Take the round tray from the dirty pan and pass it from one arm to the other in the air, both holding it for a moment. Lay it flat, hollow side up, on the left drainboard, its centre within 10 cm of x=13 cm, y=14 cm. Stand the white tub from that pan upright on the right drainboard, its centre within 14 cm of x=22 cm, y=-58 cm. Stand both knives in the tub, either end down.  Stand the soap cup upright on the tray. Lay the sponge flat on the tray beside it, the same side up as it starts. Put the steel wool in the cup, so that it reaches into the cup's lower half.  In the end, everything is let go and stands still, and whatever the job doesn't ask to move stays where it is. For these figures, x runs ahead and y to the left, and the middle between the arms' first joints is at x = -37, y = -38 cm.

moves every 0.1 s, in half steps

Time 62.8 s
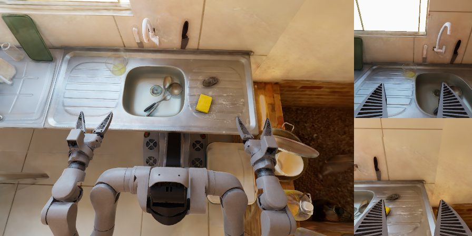C570 R586699325509532594600499491119e580718187 L415699330502534594600498498119e427710183

R515508506496500495460
R528518510491500490460
R560536516481500481461
R587552522474498473487
R594564516470492466494
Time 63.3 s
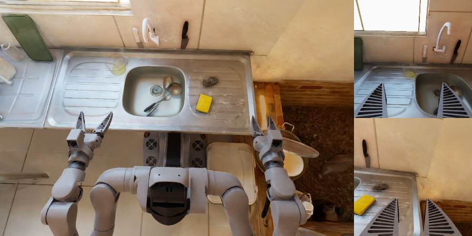C570 R601707328515543589598481493061e591711190 L415699330502534594600498498119e427710183

R592566510467490464500
R573554503474488471500e544472524
R559546500477486476500e509470495
R556548490477486476500
R558548485477484476500
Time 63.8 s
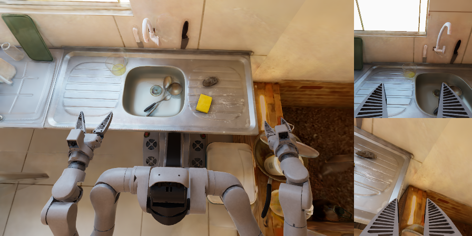C570 R621720328520557580589456509061e599706194 L415699330502534594600498498119e427710183

R565554474476480472500
R575562465472476467500
R582570448469470462500
R585572438466464461500e468476473
R588574429464462461500e481496487
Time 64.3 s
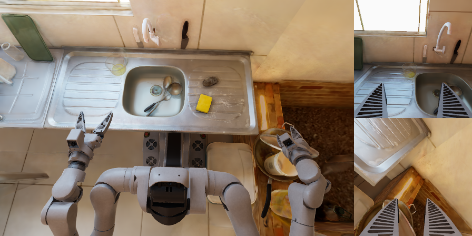C570 R642735317521569569564437544061e591697186 L415699330502534594600498498119e427710183

R588568433466460461500
R587568431468460460500
R584570430467460463500e506510506
R571558441470466468500e513528513
R558544458479472473500
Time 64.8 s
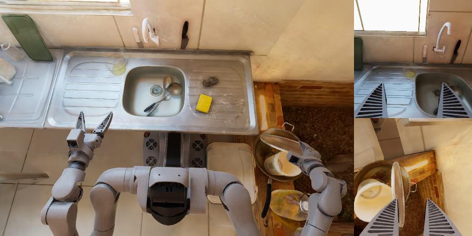C570 R663751301526579556523439576061e591698186 L415699330502534594600498498119e427710183

R537532473486480482500
R522520484490488489500e507540515
R508510493496494495500e504540513
R500500506
hold
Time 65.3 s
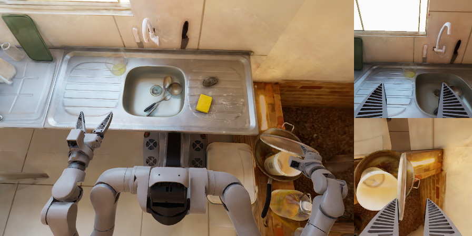C570 R667754298528580553512442581061e592703188 L415699330502534594600498498119e427710183

hold
hold
R506520500498502501500
R510536499
R519562500498506501500e499560521
R525586500498508501500e496574527
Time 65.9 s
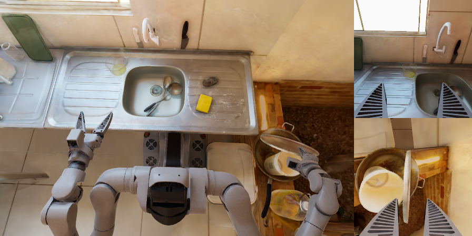C570 R670765296529582550515445582061e592709190 L415699330502534594600498498119e427710183

R525576517501506502500
R525560525
R523552532
R522550535e516534530
R518536530e511530528
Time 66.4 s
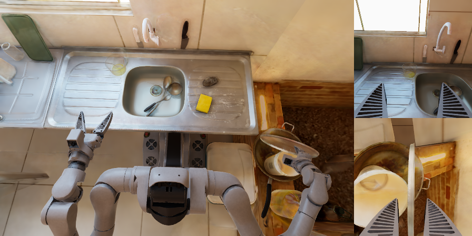C570 R675781302529582549517445582061e594718196 L415699330502534594600498498119e427710183

R514522525
R507510515502500499460
R502502508500502500460
R501500502500502500460
R499500503500500500482
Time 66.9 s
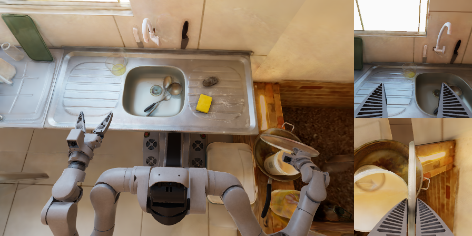C570 R677783304530582550517444581018e595720198 L415699330502534594600498498119e427710183

R499500503500500500483
R499500503500500500483
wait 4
R499482498
R499464496
R499420490
R497390484
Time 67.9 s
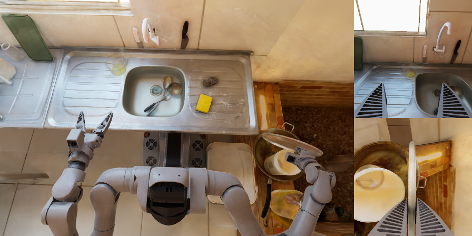C570 R676772303529581550518444581018e596718197 L415699330502534594600498498119e427710183

R492376490508496498490
R487374498513496496490
R481374513527494493490e475480470
R477376526537490490490e463500472
R470380537547488489490
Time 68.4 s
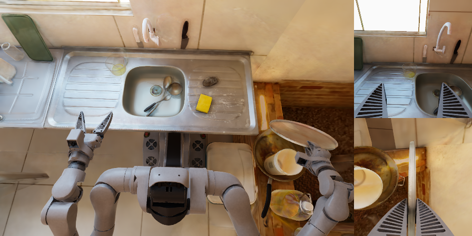C570 R673743306530570565511430570018e593713193 L415699330502534594600498498119e427710183

R463380548553488489490
R445394556551484494490 L502502506499504503460
R431410559546482498490 L503504510498510507460
R409436563534478501490 L507508521498520513460
R393458567527476504490 L511512528495530518484
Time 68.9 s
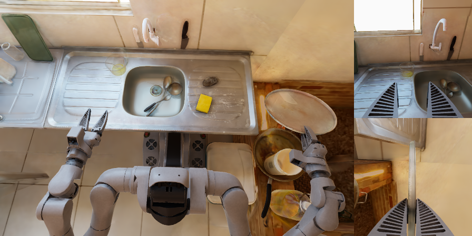C570 R657720320520538590500408539017e584726194 L416700332507536593600502491066e419710185

R385472567521474506490 L517512532497534524492
R383478566520472508490e492518509 L519512534500536525500
R380480565517472507490e497514509 L520508529503532522500e437524552
R380482563515472508490 L518502523504528520500e469506527
R375482560513472508490 L521508518504526520500
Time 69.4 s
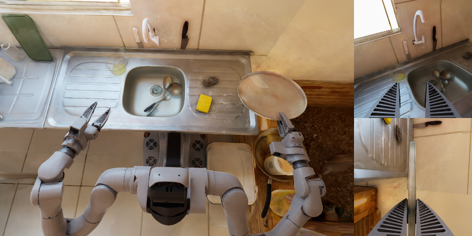C570 R628717337496525597499403525017e582732198 L419704339525540588591520465057e398715198

R373482554513474506490 L521508518507524521500
R371484549511474507490 L525506519510526524500e498498501
R371488544511474507490 L527510518513530527500e500488494
R374490539508474506490 L532518515514530531500
R370492534508474504490 L533516512519530532500
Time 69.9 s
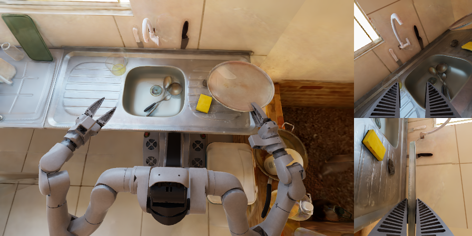C570 R592716350470516594500401517017e582737203 L425708344538539584570547446057e397717200

R368494529506474504490 L538514506523528532500
R369494524504474505490e513504515 L537512503526526534500
R370496522503476503490e518502515 L538512500527524531500e532510481
R367502518501476504490 L537510498530522528500e533506479
R366500517501474504490 L532512494530520528500
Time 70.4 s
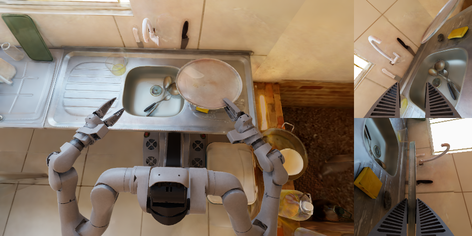C570 R558717355449513585501401516017e585740208 L435712345547531583541575449057e403722198

R367498518501474504490 L531510492532520527500
R370498520503476503490 L535510493534520527500
R369496518503476503490 L535510493536520526500e520522504
R371494517504476505490 L534508493534520527500e506516506
R369496518504476505490 L535514491530520526500
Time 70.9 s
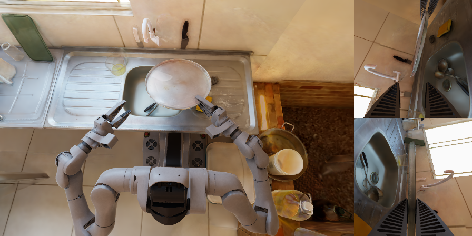C570 R523719359431510572502401516017e592743220 L444715343556519581513594468057e409729199

R388494518503478503490e552498574 L529508493526516521500
R406492516503482501490e552492574 L522504495523514518500
R439498512502488499490 L514502498516508511500
R463494510504494499490 L509500501511506507500
R486494509 L503500501505502503500
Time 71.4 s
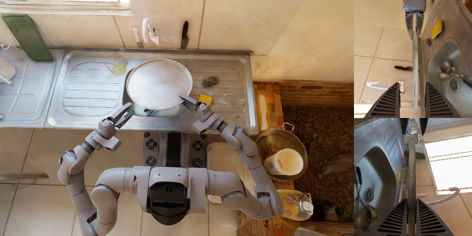C570 R505719362423509563501401516017e600744233 L448716343561514578500598481057e410734203

R497494505
R501496502
hold
hold
hold
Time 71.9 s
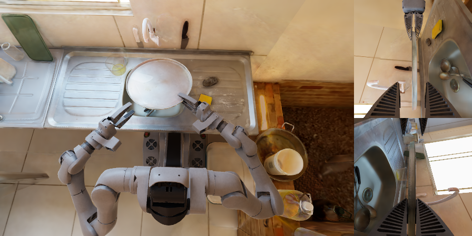C570 R505719362423508564501401515017e600744234 L448717343561514578500598482057e410735204

hold
L510504511
L518508522
L527508537502498499500
L535508548
L535502549
